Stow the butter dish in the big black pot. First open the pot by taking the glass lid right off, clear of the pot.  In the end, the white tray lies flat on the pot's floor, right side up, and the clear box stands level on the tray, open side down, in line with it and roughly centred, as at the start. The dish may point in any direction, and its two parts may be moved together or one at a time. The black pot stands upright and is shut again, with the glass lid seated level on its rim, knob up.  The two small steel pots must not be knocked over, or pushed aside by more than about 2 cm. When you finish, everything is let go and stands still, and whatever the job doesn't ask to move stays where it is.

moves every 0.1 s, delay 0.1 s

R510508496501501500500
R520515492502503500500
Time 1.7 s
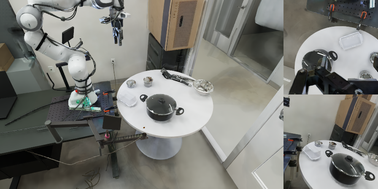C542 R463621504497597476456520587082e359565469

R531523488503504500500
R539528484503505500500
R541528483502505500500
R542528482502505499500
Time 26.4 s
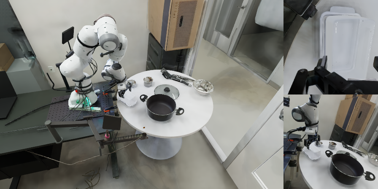C542 R472738508516597519563475574082e457582467

R498507503
R499504504
R499503505
R500503505
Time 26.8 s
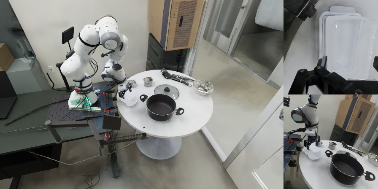C542 R472739508517597519563475574082e458583470

R500503505
R500504505500502500500
R499506505499502501500e503503513
R498507504498502503500e501500519
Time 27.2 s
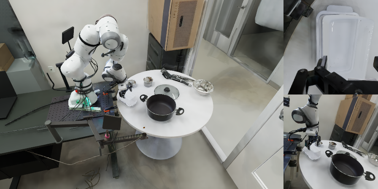C542 R473739509517597519563474573082e458583472

R497508504497501504500
R497506504495501505500
R498504502494501506500
R498503501493501506500
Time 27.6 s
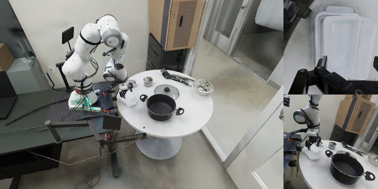C542 R473742510514598516564478574082e458582478

R498502501493501506500
R496501499492501507500
R495501498492500507500
R495501497493499506500
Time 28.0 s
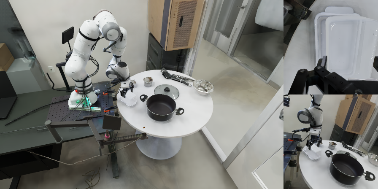C542 R474742511508599509566488574082e453579488

R495501497493499506500
R494502495494499506500
R494502494495499505500
R494503494496499504500
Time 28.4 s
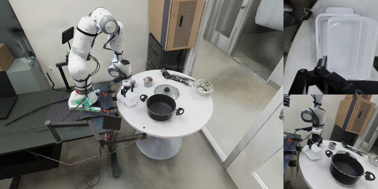C542 R474742512503600503567495574082e447576498

R493504492497499503500
R493504491
R493505492
R493505492
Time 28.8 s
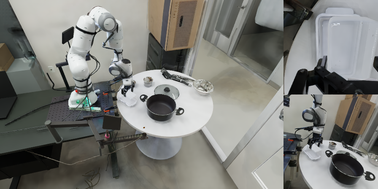C542 R474741512502600501566498575082e444575502

R494504493
R495504494
R496504496
R496503497
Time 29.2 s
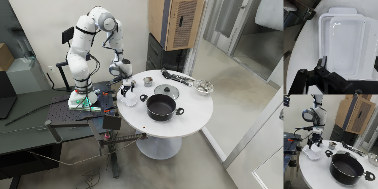C542 R473742511501600501566499575082e444575503

R497503498
R498502498
R499501499
hold
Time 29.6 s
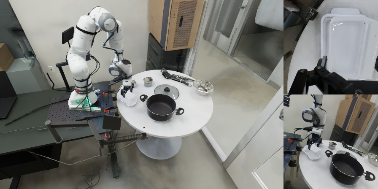C542 R472742510500600500566500575082e444575503

hold
hold
R501500500500500499460
R501500500500500499460
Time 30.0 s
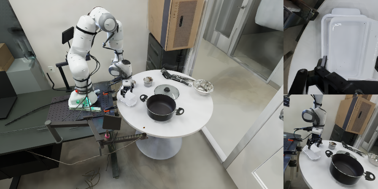C542 R472742510500600500566500575081e444576503

R501500500500500499460
R501500500500500499460
R501500500500500499460
hold
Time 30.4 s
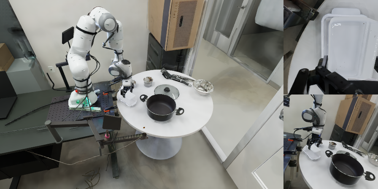C542 R472742510500600500566500575079e444576503

hold
hold
hold
R501494500
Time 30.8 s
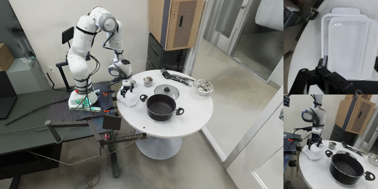C542 R472742510501600500566499575079e444575503

R501487500
R500474501
R500461501
R505445509
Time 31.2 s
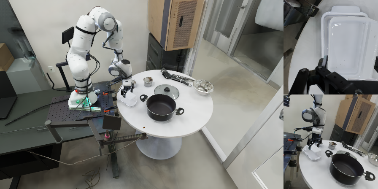C542 R474740508502600498566500576079e440573503

R509433518503501501490
R517442527504501502490
R520456532504502503490e463477482
R523471531503503504490
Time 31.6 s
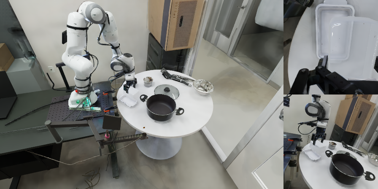C542 R482726512504600499565498576079e427566504

R530484529502503503490
R537492528500502503490
R539497527499502503490
R542503526498502503490
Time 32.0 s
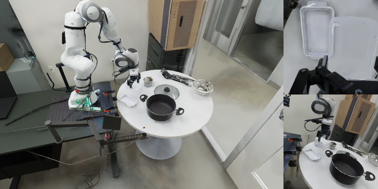C542 R489722519503600502565496576079e425565503

R544507525498502503490
R543510524498502503490
R538521523499502503490
R532532522499502503490
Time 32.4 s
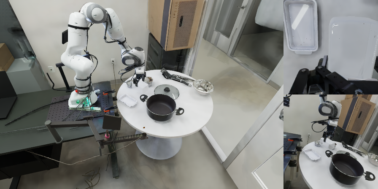C542 R503723526503600501566497575079e431571509

R525538520499502503490
R517542515499500503490
R512539511
R509534509
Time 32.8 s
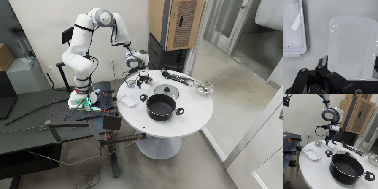C542 R507733529501600500567499574079e438578515

R508523508
R508517508
R508513509
R507511509
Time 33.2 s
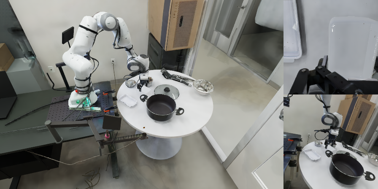C542 R508741529501600499567500574079e443584518

R506510508
R506507508
R505506507
R506506508
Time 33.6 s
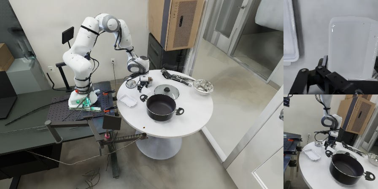C542 R508745529500600499567500574079e445587519

R505507508
R505506508
R505503507
R505502507
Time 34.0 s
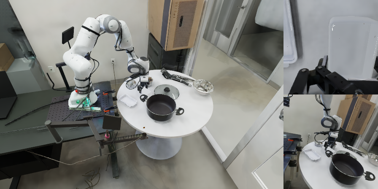C542 R508746529501600499567500574079e446588520

R505502507
R505502507
R505502507
R504502507
R503502505
R502502504
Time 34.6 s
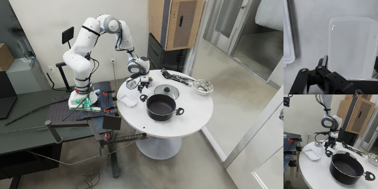C542 R509747530501600500567499575079e446588520

R501502503
R500502502
R500502502
R500502502
R500502502
R499502501
R499502501
R499502501
R499502501
R499502501
